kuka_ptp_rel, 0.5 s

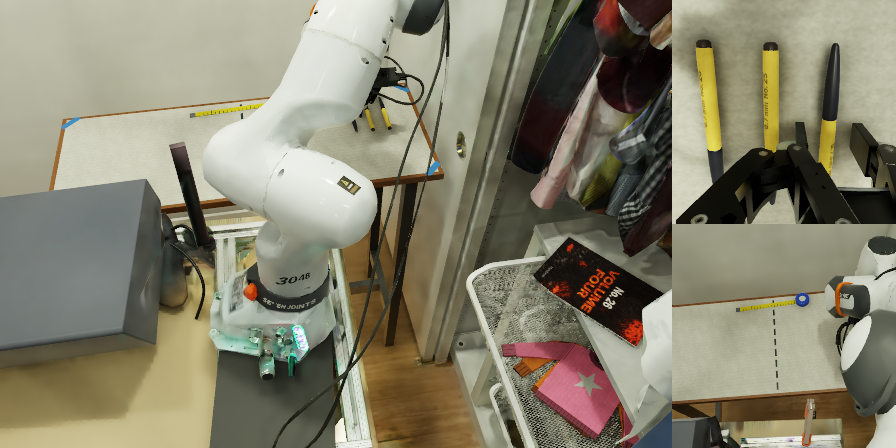R joints 57 47 21 -103 -26 145 -3, 627 -129 -26, 0 0 -100, -13 99 0, 38. Camera -564 -47 932, 65 -2 -76, -3 -100 0

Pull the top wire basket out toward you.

PTP_REL {A1 -4.23, A2 -10.34, A3 2.25, A4 -8.80, A5 3.38, A6 -1.51, A7 0.64}
GRIP(38.3)
